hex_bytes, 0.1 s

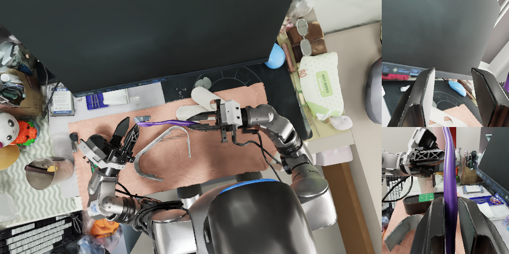R -1 522 53, -100 -1 -10, -10 6 99, 12. L -144 517 50, 45 -16 88, 70 -55 -46, 35. Camera 743, 0 100 8, 100 0 0

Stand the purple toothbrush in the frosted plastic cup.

800800800800800800FFF7F08B884C7348377ED900
